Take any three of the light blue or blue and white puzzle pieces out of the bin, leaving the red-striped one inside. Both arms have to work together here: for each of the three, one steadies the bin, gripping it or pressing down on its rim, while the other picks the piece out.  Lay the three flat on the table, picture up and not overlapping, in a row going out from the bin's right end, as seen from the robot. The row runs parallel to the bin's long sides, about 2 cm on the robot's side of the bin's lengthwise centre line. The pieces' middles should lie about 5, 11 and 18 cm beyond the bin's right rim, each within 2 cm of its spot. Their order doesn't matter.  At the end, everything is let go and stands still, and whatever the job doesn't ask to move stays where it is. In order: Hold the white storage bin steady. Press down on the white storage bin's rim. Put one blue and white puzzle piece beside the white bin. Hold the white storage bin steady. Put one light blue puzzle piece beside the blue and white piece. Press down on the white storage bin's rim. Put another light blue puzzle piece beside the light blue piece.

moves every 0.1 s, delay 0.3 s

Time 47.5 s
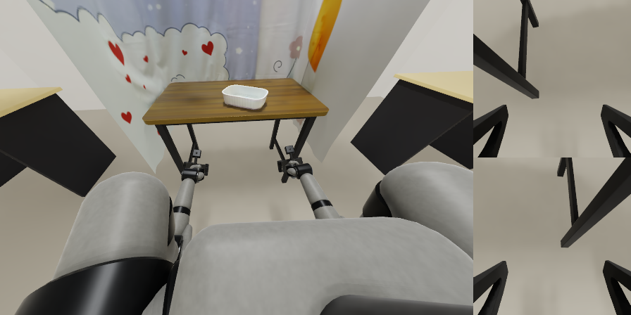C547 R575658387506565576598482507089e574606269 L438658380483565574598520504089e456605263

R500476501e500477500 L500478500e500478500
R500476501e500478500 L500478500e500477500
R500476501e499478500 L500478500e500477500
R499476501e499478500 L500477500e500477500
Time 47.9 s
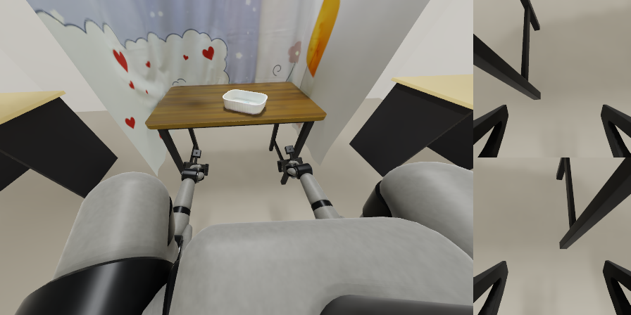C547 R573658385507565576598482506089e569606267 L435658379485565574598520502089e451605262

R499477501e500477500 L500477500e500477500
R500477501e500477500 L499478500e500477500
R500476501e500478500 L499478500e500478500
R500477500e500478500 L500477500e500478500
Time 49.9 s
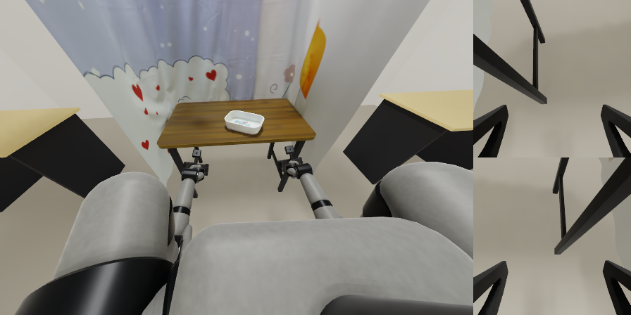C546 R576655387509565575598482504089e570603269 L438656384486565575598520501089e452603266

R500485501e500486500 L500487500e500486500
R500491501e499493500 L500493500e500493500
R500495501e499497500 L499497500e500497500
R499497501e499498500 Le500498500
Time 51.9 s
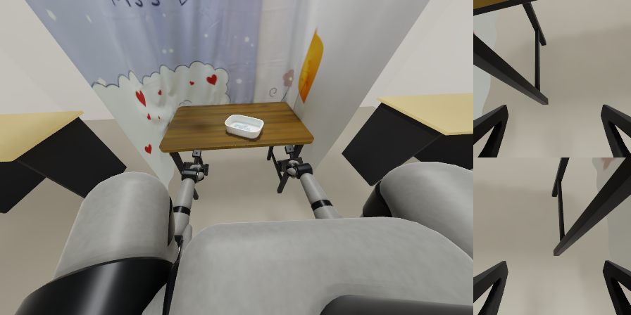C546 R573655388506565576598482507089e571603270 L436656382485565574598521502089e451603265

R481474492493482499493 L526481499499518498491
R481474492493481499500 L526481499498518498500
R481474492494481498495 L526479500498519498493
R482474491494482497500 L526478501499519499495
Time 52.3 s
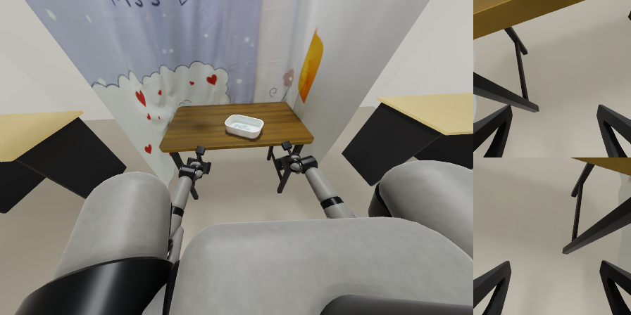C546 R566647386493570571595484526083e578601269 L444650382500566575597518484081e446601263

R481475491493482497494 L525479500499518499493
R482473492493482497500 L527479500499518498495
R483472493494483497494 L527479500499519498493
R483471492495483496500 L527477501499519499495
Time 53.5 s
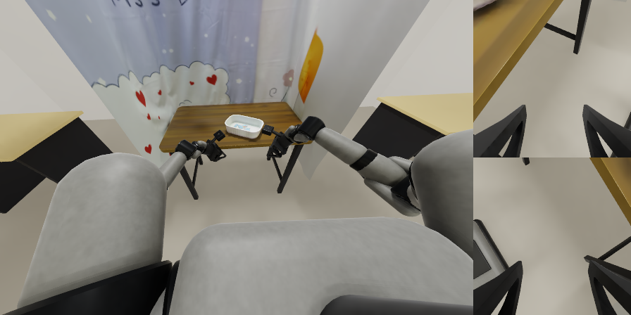C546 R538617373460587529546492588061e600567286 L478628382556569546558508419054e430583274

R484471496497483493494 L529477501499519499493
R481470496498483493500 L529477501499519499495
R479469496498482493494 L529479500498519500493
R479469495498482493500 L530478500498519500495
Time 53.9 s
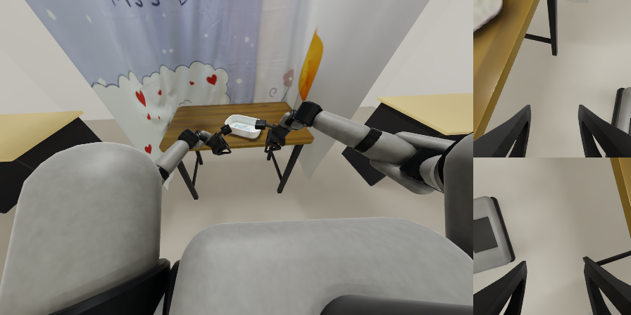C546 R531606369463592511520496598052e598552293 L488620382566571526532505405044e431576283

R482473496499484493495 L528478500499517499494
R483475497499486494500 L525480500499515500500
R491486499499492496500 L515489499499509500500
R498494501 L508495499500504500500
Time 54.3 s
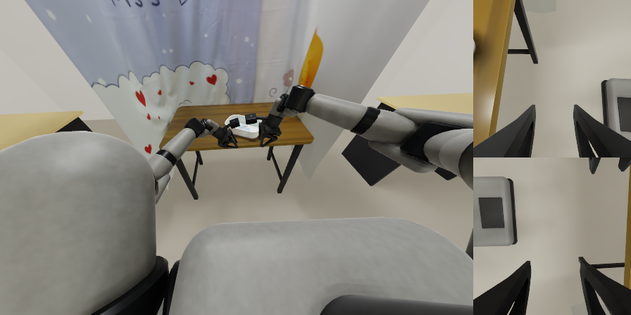C546 R522595365470595499495499600045e594542299 L498612383570571506507501400035e436570292

R502500502 L502499499
R503502501 L501501498
R503502501 L501502498
R502501501 L501501498
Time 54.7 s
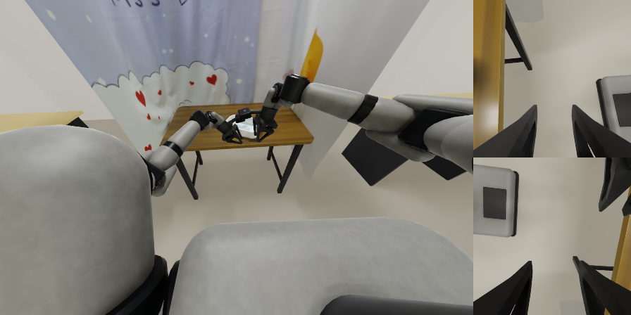C546 R518589364474596496485500599043e591537301 L503608383571571499497501400033e440567296

hold
hold
hold
B504503497
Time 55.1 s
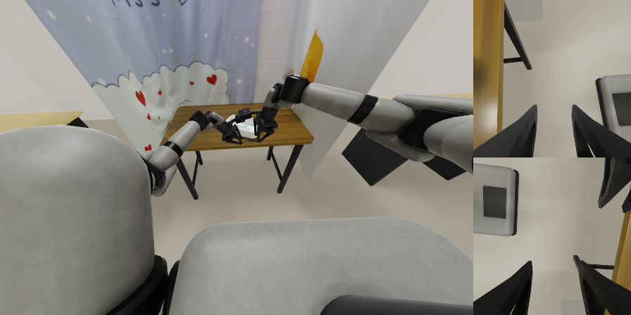C546 R519589365475597496485500599043e591537301 L503608383570571498497501400033e440567297

B508506495
B511509493
B514512492
B515512492
B515512492
B515512492
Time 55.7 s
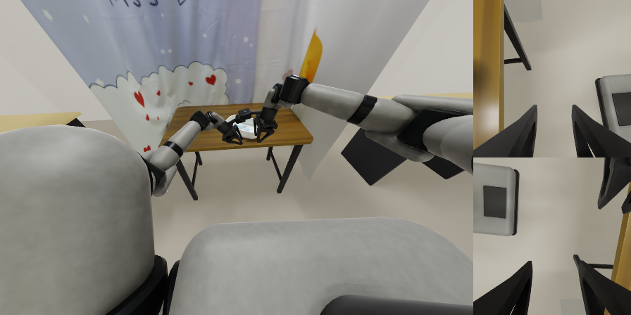C546 R520592363475597496486500599043e591540299 L505611382570571497495501400033e441570296

B515512491
B515512491
B515512491
B515512492
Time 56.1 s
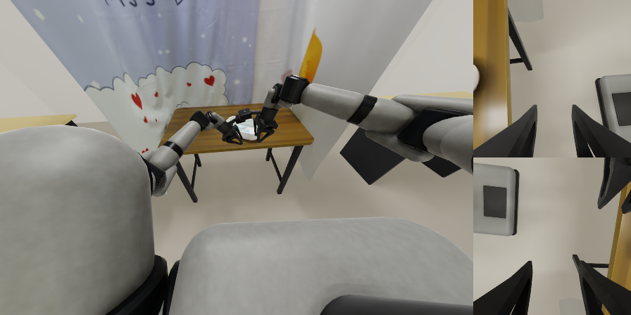C546 R521590365475597496485500599043e592537300 L505608382570571498496501400033e442567297

B515512492
B515512492
B515513492
B515513492
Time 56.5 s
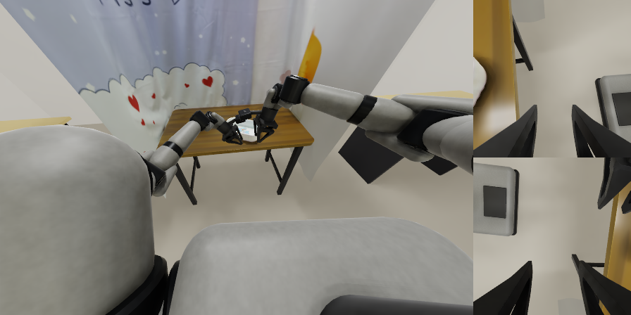C547 R520591364475597496485500599043e592539300 L505610382570571498496501400033e441568296

B515513492
B515512491
B515512491
B515512492
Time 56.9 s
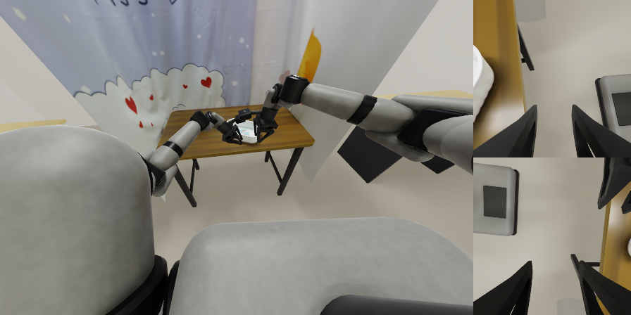C546 R520592365475597496486500599043e591539300 L505611383570571497495501400033e440569297

B515512492
B515512492
B515512492
B515512491
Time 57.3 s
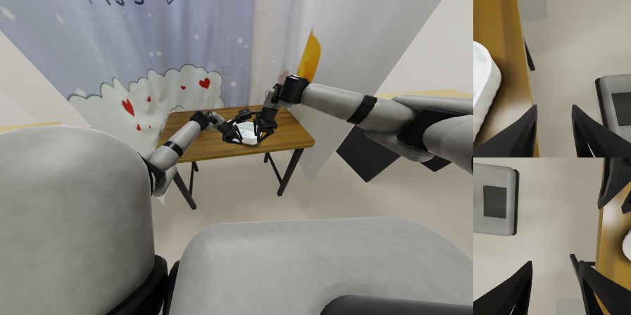C545 R525591369475597496484500599043e597538306 L509609387570571499497501400033e447568300

B515512491
B515512492
B514512492
B514512492
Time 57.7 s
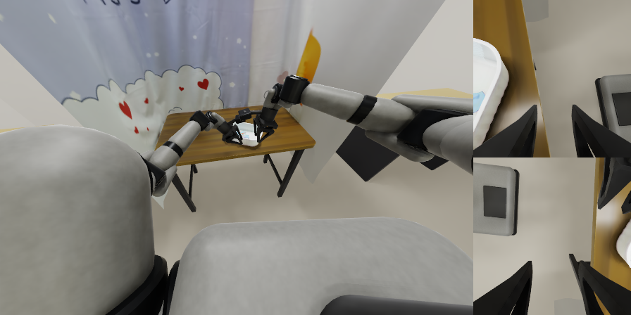C547 R521591362475597496486500599043e592538297 L506609380570571497495501400033e442568295

B514512492
B515512492
B515512492
B515513491
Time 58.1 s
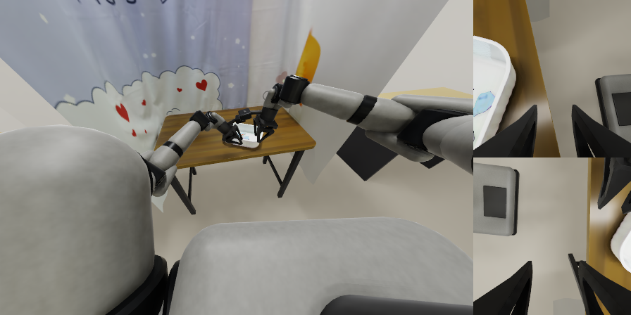C546 R517593362475597496484500599043e589540299 L501611379570571499498501400033e439570293

B515513491
B515513491
B515512492
B515512492
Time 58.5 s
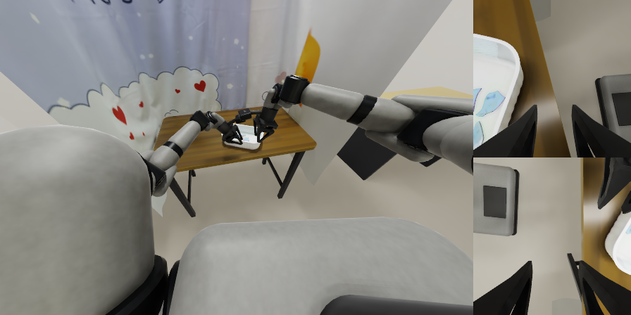C546 R521593367475597496485500599043e593540303 L506612385570571498496501400033e443570299

B515512492
B515512492
B515512492
B515512492
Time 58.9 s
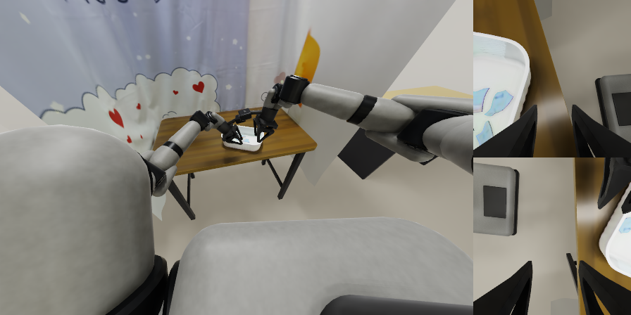C546 R520590365475597496485500599043e591538301 L505609383570571498496501400033e441567297

B515512492
B515512491
B514512491
B514512491
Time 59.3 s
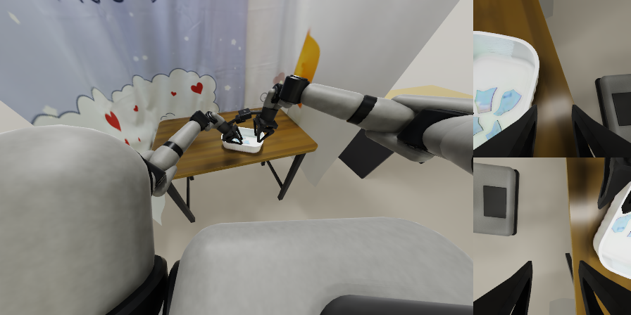C546 R524592365475597496485500599043e595539300 L508611382570571498496501400033e445569296

B514512492
B515512492
B515513492
B515513492
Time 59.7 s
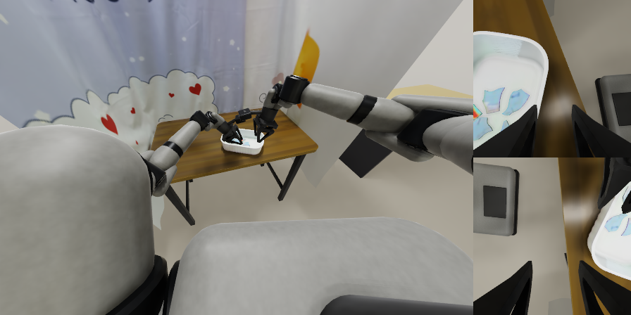C546 R521589366475597496485500599043e592537302 L506608384570571498496501400033e442566298

B515513492
B515512492
B515512492
B515512492
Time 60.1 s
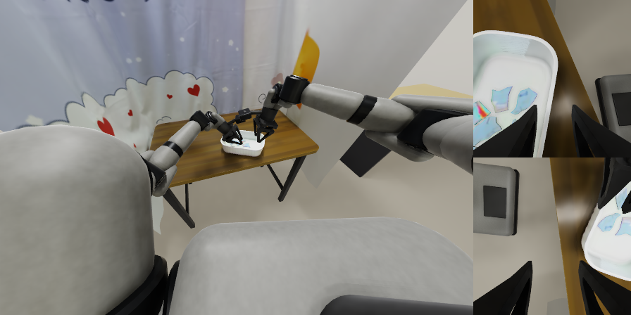C546 R522585367475597496487500599043e592533302 L507604385570571497495501400033e442562300

B515512492
B515512491
B515512491
B514512491
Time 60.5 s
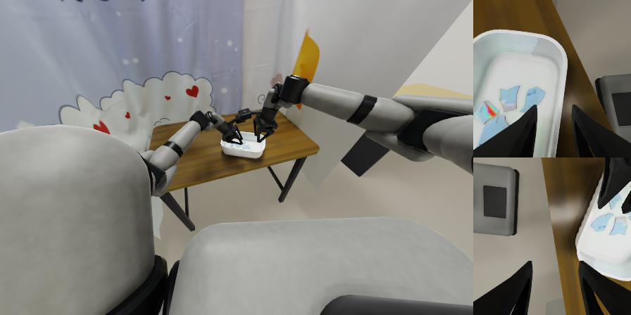C547 R519591364475597496485500599043e590538300 L504609382570571498496501400033e440568296

B514512492
B514513492
B515513492
B515513492
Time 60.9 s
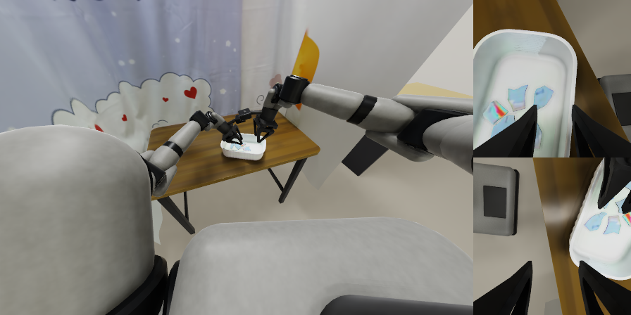C546 R522591365475597496484500599043e595538302 L507609383570571499497501400033e445568296

B515512492
B515512492
B515512491
B515512491
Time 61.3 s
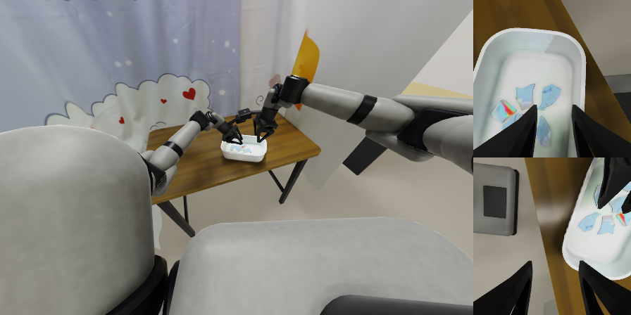C546 R520589366475597496484500599043e592537302 L505608384570571498497501400033e442566297

B514512491
B514512492
B514512492
B515512492
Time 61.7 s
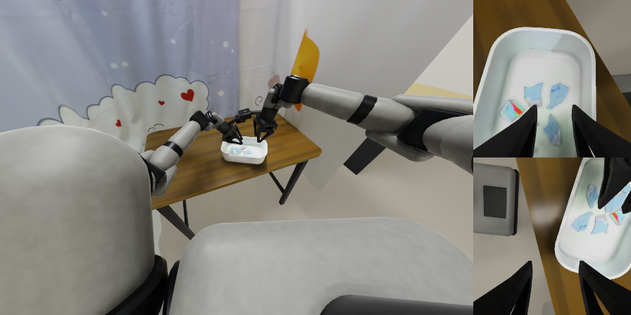C546 R522590363475597496485500599043e594537299 L507608381570571498496501400033e444567295

B515512492
B515513491
B515513492
B514513492
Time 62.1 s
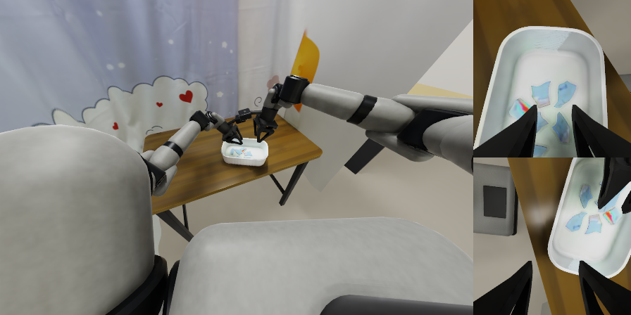C547 R523590363475597496486500599043e594538299 L508609381570571497495501400033e443567296

B515512492
B514512492
B515512491
B515512491
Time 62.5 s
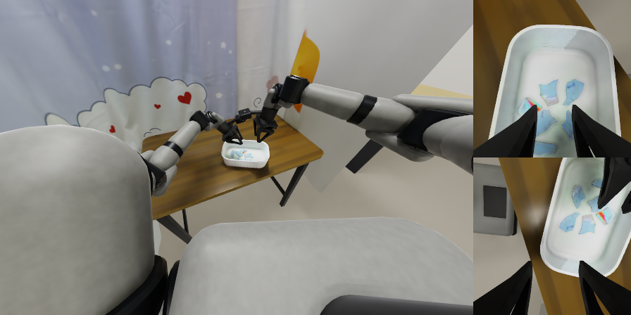C546 R522590366475597496486500599043e593537301 L507609384570571497495501400033e443567298

B515512491
B515512492
B514512492
B514512492
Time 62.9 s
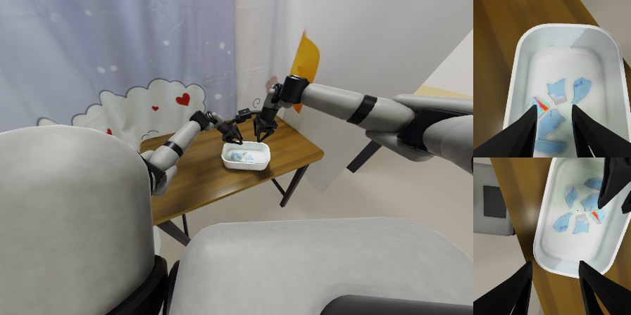C546 R521590366475597496486500599043e592537302 L506609384570571497496501400033e442567298

B514513492
B515513492
B515513492
B515512492
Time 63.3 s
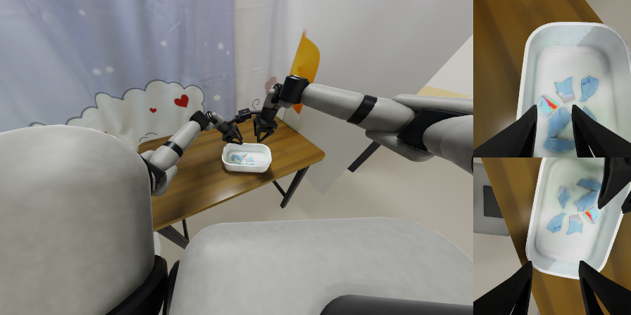C546 R521588365475597496486500599043e592535300 L506606383570571497495501400033e442565297

B515512491
B515512491
B514512491
B514512492
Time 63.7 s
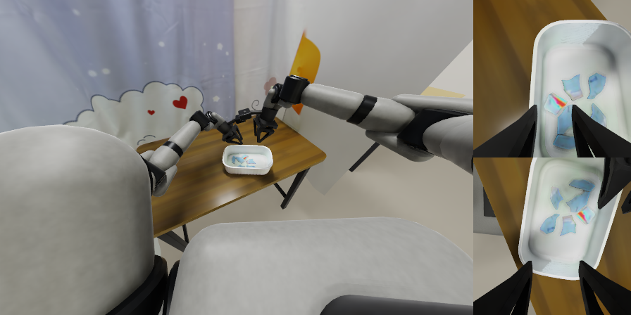C545 R525587369475597496484500599043e597535306 L510606387570571499497501400033e447564300

B514512492
B515512492
B515513492
B511510494
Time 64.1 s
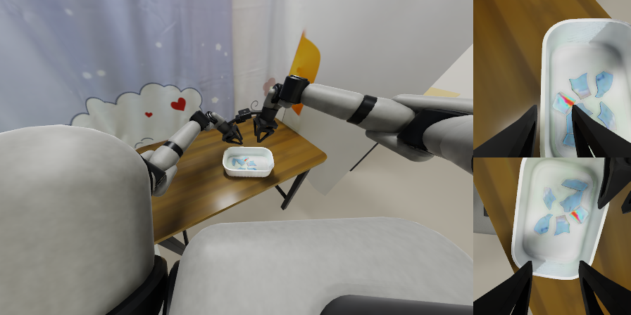C546 R519590364475597496486500599043e590537299 L504609382570571497496501400033e440567296

B507507497
hold
hold
hold
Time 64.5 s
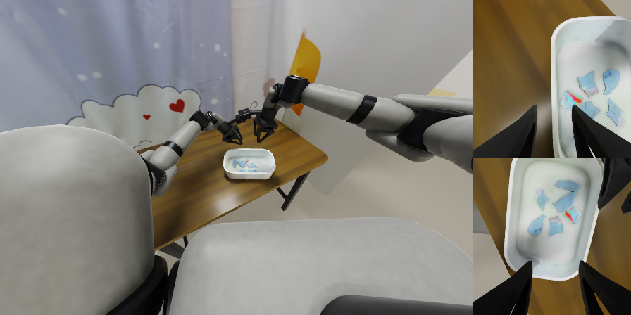C546 R518588365475597496485500599043e590536300 L503607382570571498496501400033e440565296

hold
R499514501501499499500 L496511499500499499500
R498529501501499498500 L492524498500497499500
R498526501 L493523497499497500500
R497525502500499498500 L494520499
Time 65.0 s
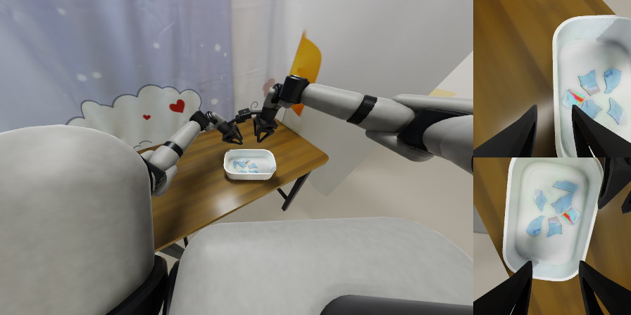C546 R521591365475597496485500599043e592539300 L506610382571571497495501400033e442568296

R497527506503498497500 L497515502
R495532504502498497500 L498517502
R495536501501499498500 L501512501
R496535504502499498500 L501506502
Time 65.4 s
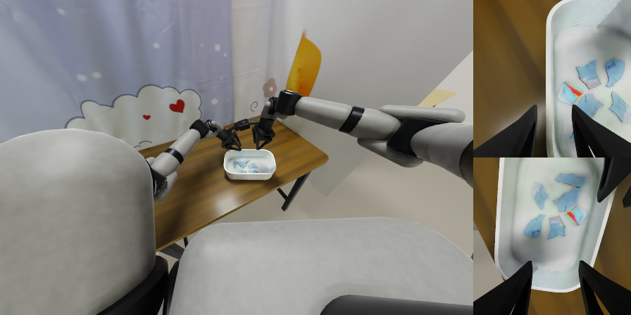C546 R521602365479598496484501599043e590543301 L504619381570571497497499400033e442571295

R496529503502498498500 L502501503
R497527501501499499504 L501500503501499499495
R498524502 L501500503501499500495
R498522502 L500501503501499500493
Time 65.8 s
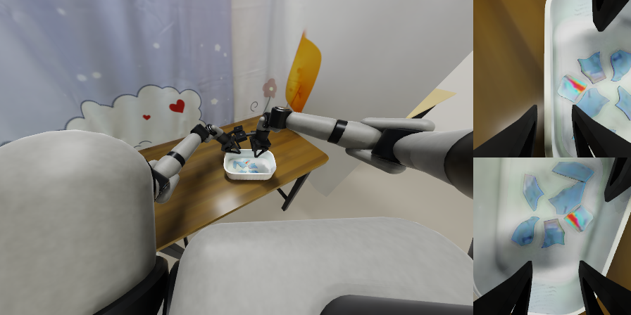C546 R520615365482598496482500598043e587549302 L504624380570571497497499400033e443573295

R498514501 L501500502
R498510502 L501499502501499500492
R499510503 L501499502501499500492
R499510503 L500499502500499500494
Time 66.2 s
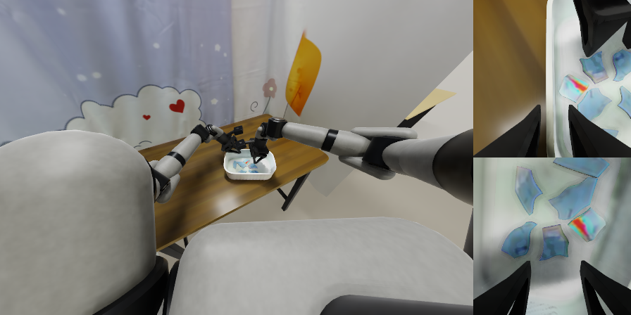C546 R520625365483599496482501598046e585554302 L504624381570571497497499400026e444573295

R498510501
R498507502
R499507502
R499506502
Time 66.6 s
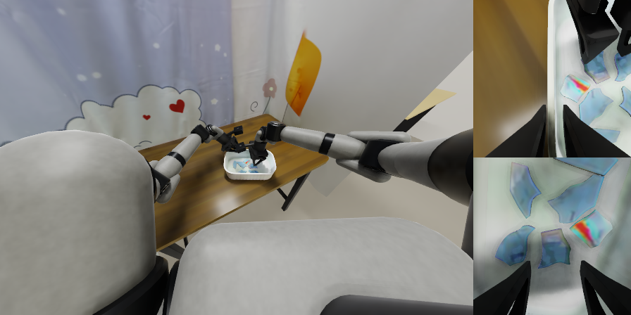C546 R520630365483598496482501598046e584556302 L504624381570571498497500400016e444573295

R499503502 L500499500500500500495
R498500502 L500499500500500500495
R498499502 L500499500500500500494
R499499502 L500499500500500500495
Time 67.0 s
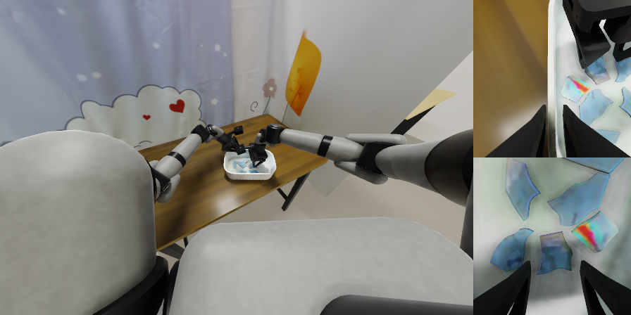C546 R520633365483598496482501598046e584558302 L504624381571571498497500400015e444573295

L500499500500500500495
L500499500500500500495
L500499500500500500495
L500499500500500500495
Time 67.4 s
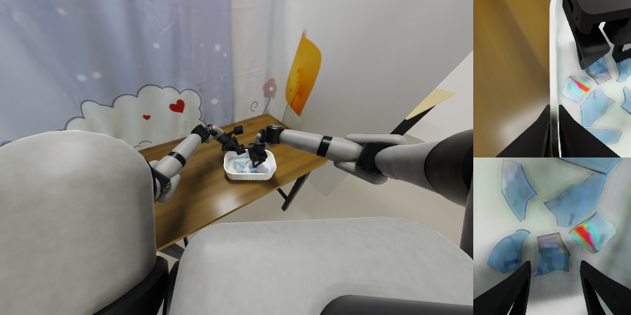C546 R520633366483599497481500598046e584558302 L504624381571571498497500400008e444573295

L499499500500499500506
R500499500500498500500 L499499499
R500499500 L498499499500497500500
R501499501500497500500 L497499498500497500500
R501499501500497499500 L497499498500497500500
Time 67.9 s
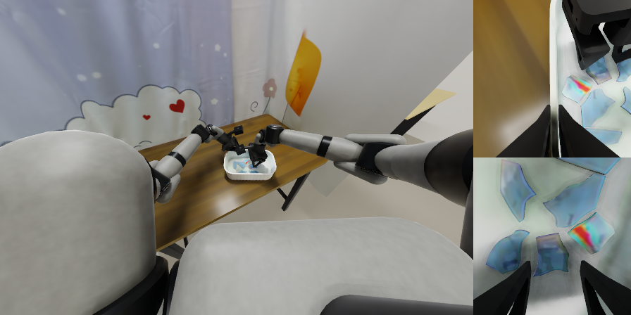C546 R519633366483598497481500598046e584558302 L504624381571571498498500400007e444573295

R500499500499497499500 L497499498500497500500
L498499499
R500497500
R501497500
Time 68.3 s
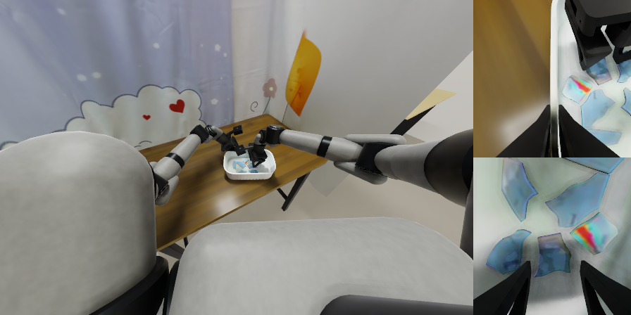C546 R519634366483599497478499597046e584558302 L503624381570571502502500400008e442574294

R501497499
R501498500
hold
hold
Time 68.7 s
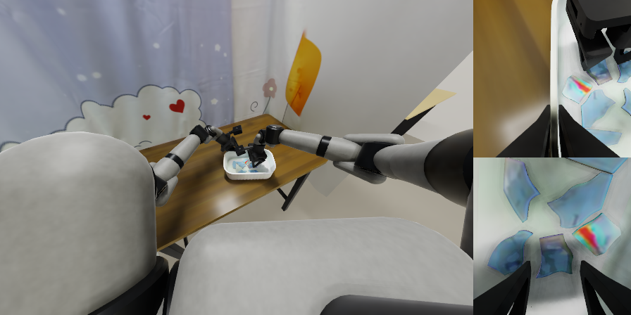C546 R519634366484599496477500597046e583558302 L503624381570571503503501400008e442574293

hold
R500503501
R499506502
R498505502
R497504500
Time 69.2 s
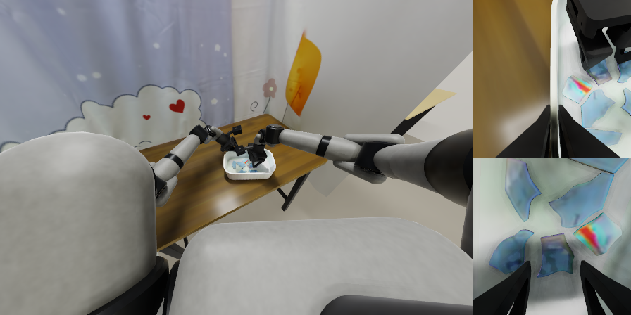C546 R519634366484599496476500597046e583558302 L502624381571571503503501400008e442574293

R498505500
R499507501
R498508501
R498506501
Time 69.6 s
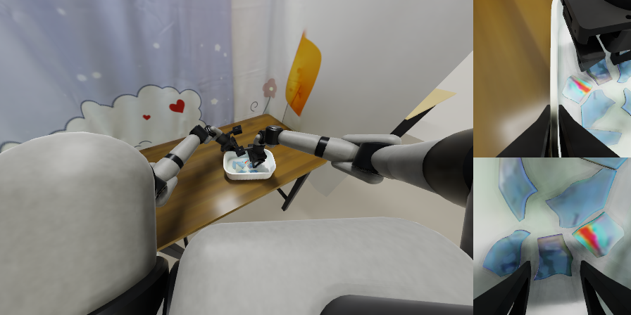C546 R519636366485599495476501597046e582558303 L502624381571571503503501400008e442574293

R498505500 L501498500
R499504500 L501498500
R499504500 L501498500
R499504500 L501498500
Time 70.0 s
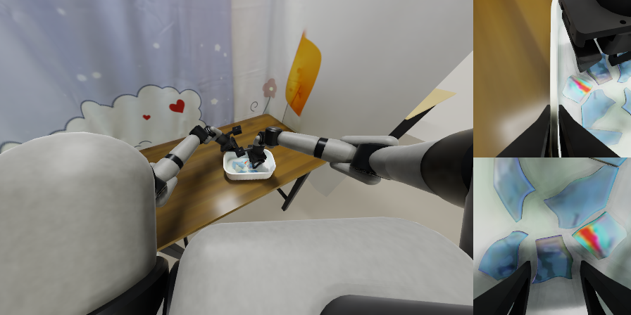C546 R519637367484599495476501597046e582559303 L502624381570571503504500400008e442574293

R499504500 L501498500
R500504500
R500504500
R500504500
R500504500
R500504500
R500504500
R500504500
R500504500
R500504500501501501495
R500504500501501501495
R500504499500501500490
R500504498500501500490
R500504499500501500490
R500504499500500501490
R500504499500500500490
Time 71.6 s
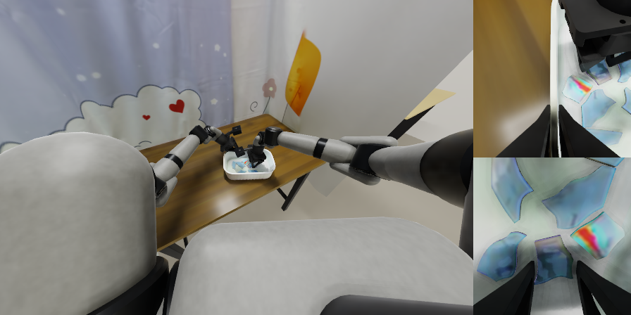C546 R519637367484599496476500597036e581560303 L502624381570571503504500400008e441574293

R501504499500501500495
R501504498500501500495
R501492498500501500495
R501480498500501500505
